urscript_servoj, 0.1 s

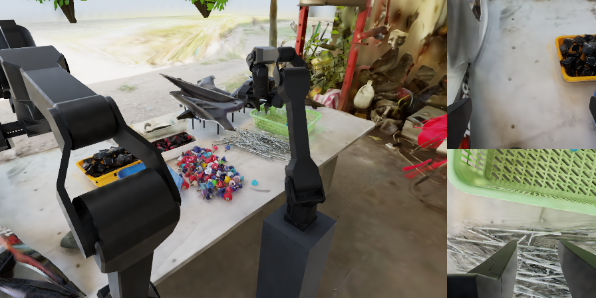R joints -34 121 111 -61 13 41, 383 -529 130, 14 -36 -92, -97 -24 -5, 29. L joints -1 70 74 -44 0 0, 353 224 281, 76 -1 -65, -1 -100 0, 86. Camera -249 292 518, 63 -60 -48, -69 -72 0
servoj([-0.5874, 2.1170, 1.9321, -1.0597, 0.2242, 0.7147]) # right
rq_move(168) # right
servoj([-0.0170, 1.2252, 1.2914, -0.7764, -0.0052, -0.0009]) # left
rq_move(0) # left

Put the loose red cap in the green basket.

servoj([-0.4435, 2.0829, 1.8920, -1.1236, 0.2080, 0.7477]) # right
rq_move(165) # right
